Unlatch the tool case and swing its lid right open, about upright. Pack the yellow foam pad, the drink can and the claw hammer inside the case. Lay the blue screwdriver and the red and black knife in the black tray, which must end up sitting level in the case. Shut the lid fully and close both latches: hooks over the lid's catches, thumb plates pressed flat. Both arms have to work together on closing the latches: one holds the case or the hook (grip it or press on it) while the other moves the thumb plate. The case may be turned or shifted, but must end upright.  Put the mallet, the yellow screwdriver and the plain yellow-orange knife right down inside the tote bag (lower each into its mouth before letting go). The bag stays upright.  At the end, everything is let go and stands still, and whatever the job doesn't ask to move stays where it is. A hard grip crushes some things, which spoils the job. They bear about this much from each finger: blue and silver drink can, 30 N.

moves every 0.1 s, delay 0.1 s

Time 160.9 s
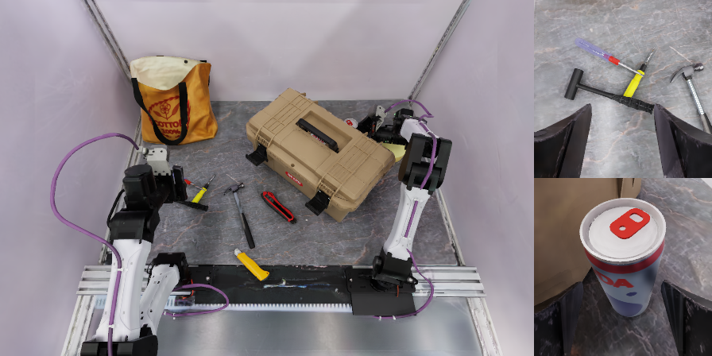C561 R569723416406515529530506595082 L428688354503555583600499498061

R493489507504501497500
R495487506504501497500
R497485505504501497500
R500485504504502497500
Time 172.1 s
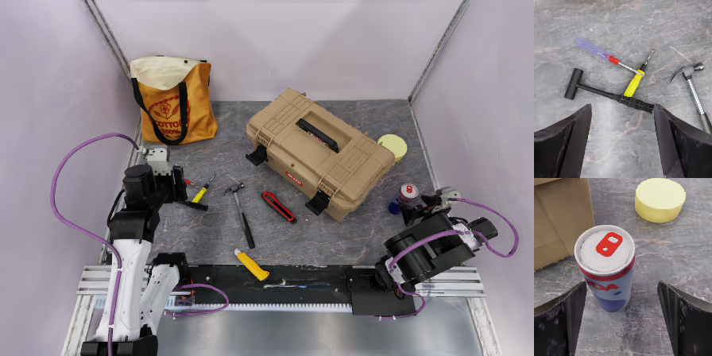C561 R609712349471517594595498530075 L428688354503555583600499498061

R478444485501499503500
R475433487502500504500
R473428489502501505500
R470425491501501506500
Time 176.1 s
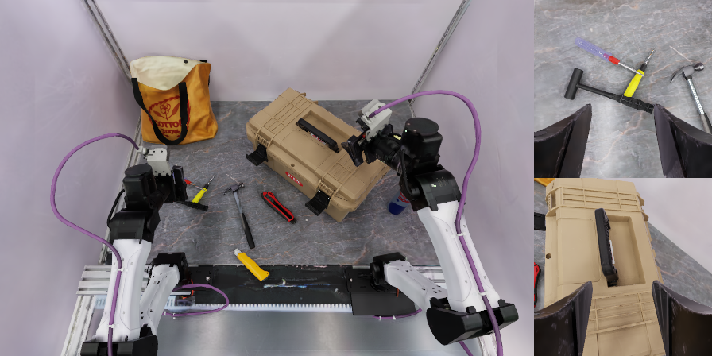C561 R550654367447527580575472560062 L428688354503555583600499498061

R493527508506494494500
R491526511507493494500
R490521514507493495500
R488525516506493495500
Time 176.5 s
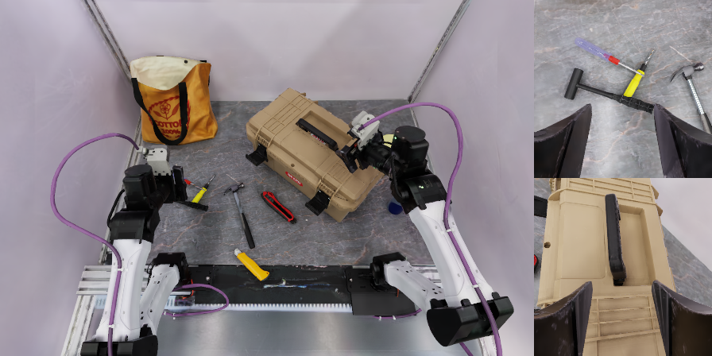C561 R548664369442529576570469565062 L428688354503555583600499498061

R489525515505494495500
R492517511505496496500
R493511511505498497500
R494505510506500498500
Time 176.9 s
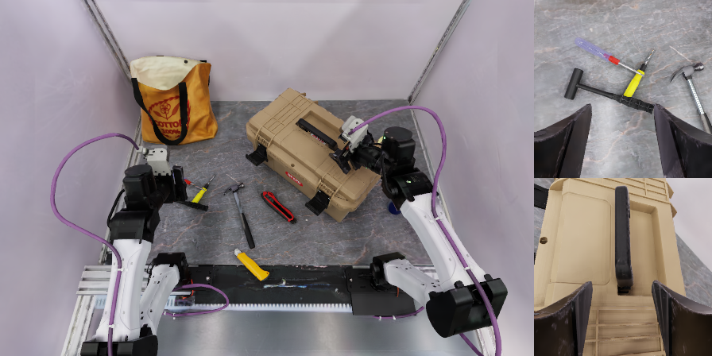C561 R545672373438531572565467569062 L428688354503555583600499498061

R493504512506500498500
R495508512504501498500
R497510512503502497500
R498509511503503497500
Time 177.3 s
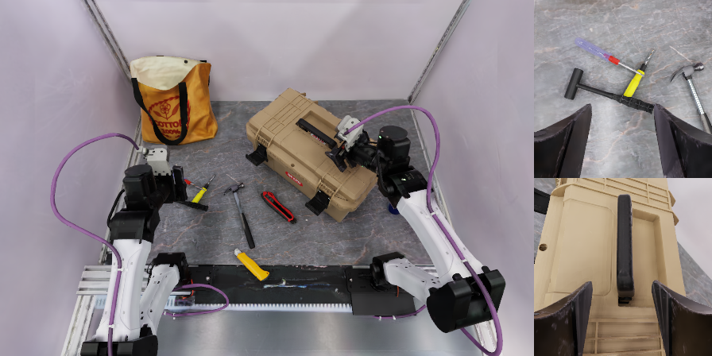C561 R542673375436529572563466570062 L428688354503555583600499498061

R498509510503503498500
R499509510503503498500
R501508508503503498500
R502507507503503497500
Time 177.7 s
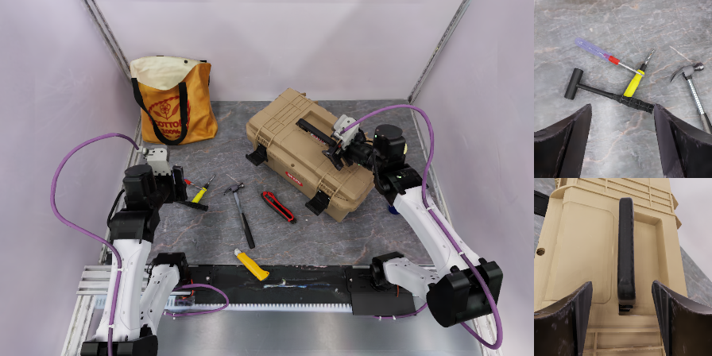C561 R541674377436529571563466570062 L428688354503555583600499498061

R503505505503503497500
R503505504503503497500
R503505503502503498500
R503506503502503498500
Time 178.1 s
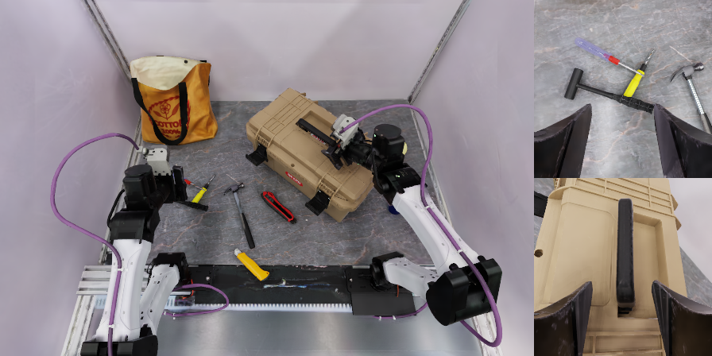C561 R541674377436528571563465570062 L428688354503555583600499498061

R503505503502503498500
R503502502502502498500
R502499502
R501498501
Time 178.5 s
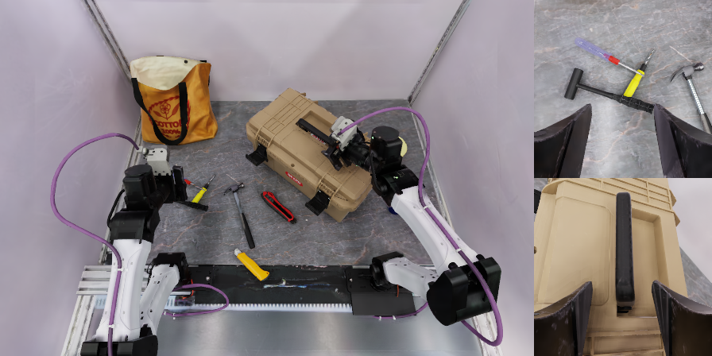C561 R541676378438529573563463568062 L428688354503555583600499498061

hold
hold
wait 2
R500500498499500500492
R499500499499500500492
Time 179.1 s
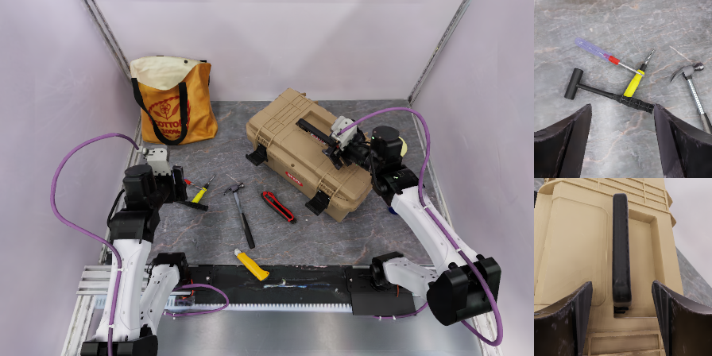C561 R541675379439528574564462567061 L428688354503555583600499498061

R500500499499500500484
R500500499499500500484
R500500499499500500484
R500500499499500500484
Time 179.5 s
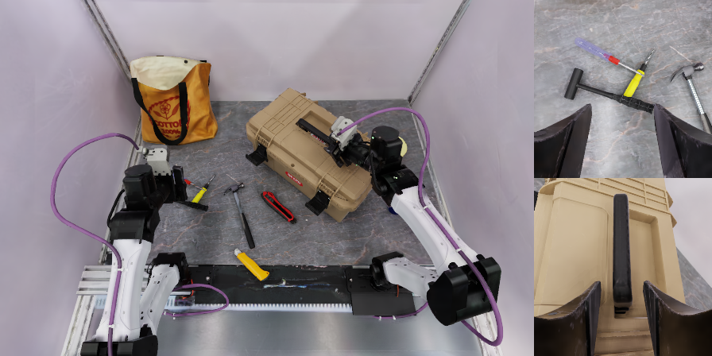C561 R541675378438528574563462567042 L428688354503555583600499498061

R500500499500500500484
R500500499500500500484
R500500499500500500484
R500500499500500500485
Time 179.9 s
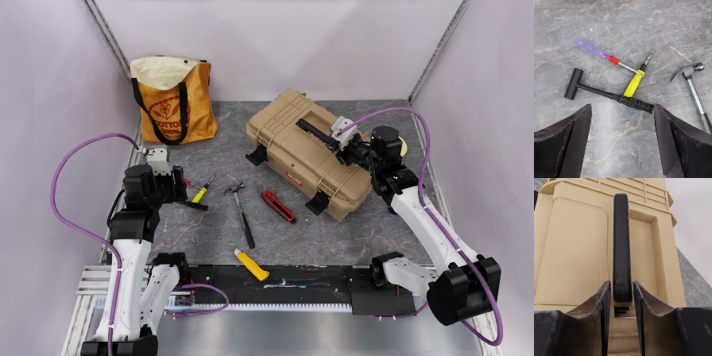C561 R541675378439528574564462567018 L428688354503555583600499498061

R500500499500500500488
R500500499500500500488
R500500499499500500492
R500500499499500501492
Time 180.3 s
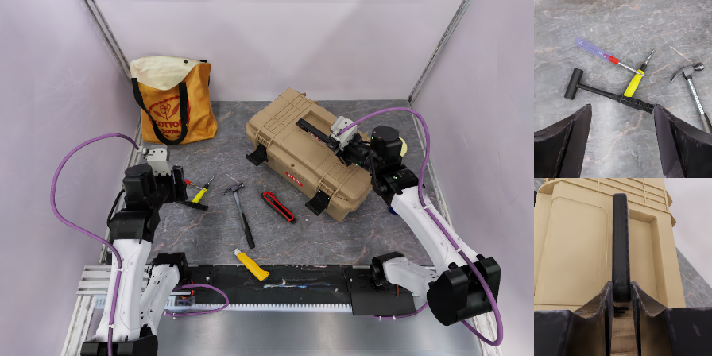C561 R541675379439528574564462567018 L428688354503555583600499498061

R505491504494500507492
R510482509488500513490
R514474514483500518490
R516468517481500522490
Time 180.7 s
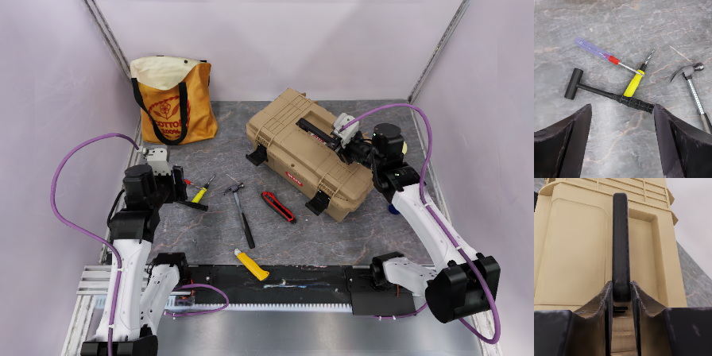C561 R543675380437531571566475571017 L428688354503555583600499498061

R518463519484499522490
R520458521487500522490
R522454525490501522490
R524452527492502522490
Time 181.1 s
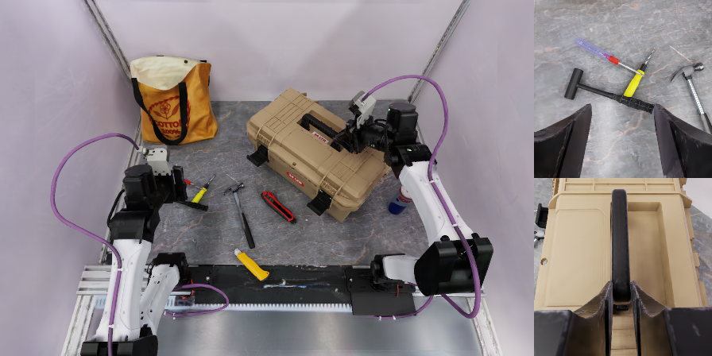C561 R547672383431535563568505573017 L428688354503555583600499498061

R526453530492502522490
R529454532493503522490
R531456535493504521490
R532460536494505520490
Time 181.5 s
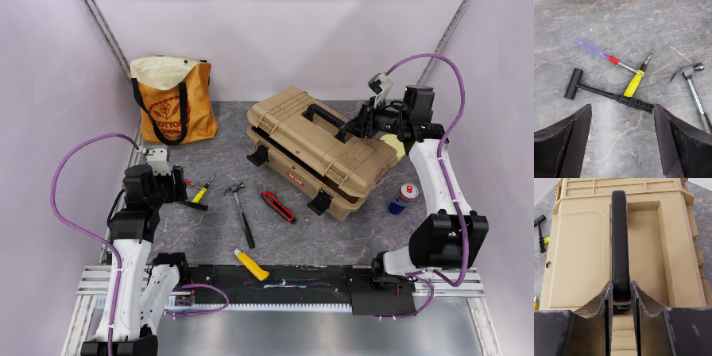C561 R552666388424531556564535568017 L428688354503555583600499498061

R534465537494505519490
R535469538493505519490
R536474539493506518490
R537478540492506518490
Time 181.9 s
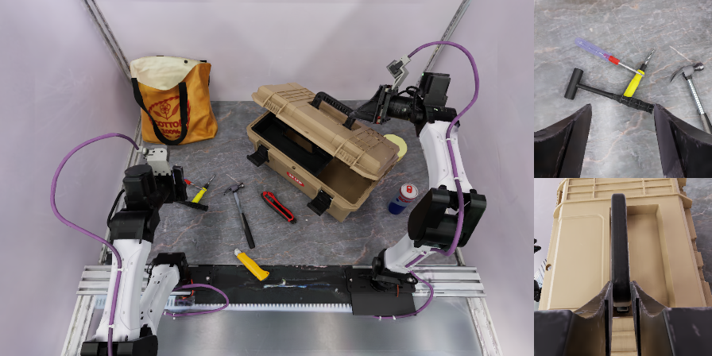C561 R559661395419524553555560558017 L428688354503555583600499498061

R536485539491506517490
R537489540490506517490
R537493539490507517490
R537497539489507517490
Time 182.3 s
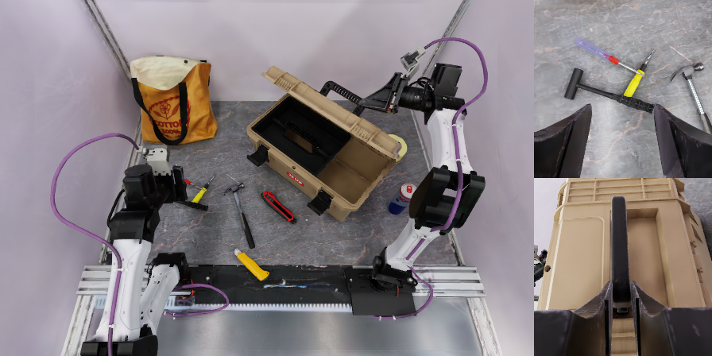C561 R567659404415515551540581542017 L428688354503555583600499498061

R537502538488507516490
R537506538487507516490
R530505531492506511490
R527508528493506510490
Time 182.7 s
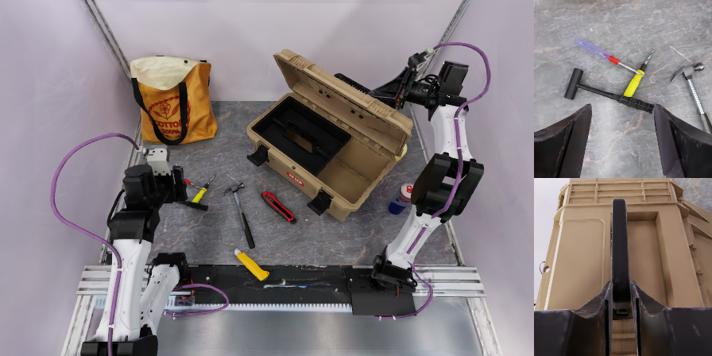C561 R573660411414509551526592528017 L428688354503555583600499498061

R525510525493506509490
R525512525492506509490
R520511520495505507490
R518511517495505506490
